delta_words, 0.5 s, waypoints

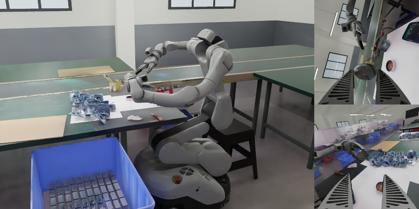R -105 501 2031, -40 35 -85, -84 22 49, 90. L -176 509 1844, -15 21 97, 28 95 -16, 65. Camera 682, 0 34 94, 100 0 0

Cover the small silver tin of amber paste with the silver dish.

R right 35 down 38 away 103 tipaway 27 ccw 8 open 7 L right 7 down 22 away 45 tipnear 25 cw 8 tipleft 24 close 14
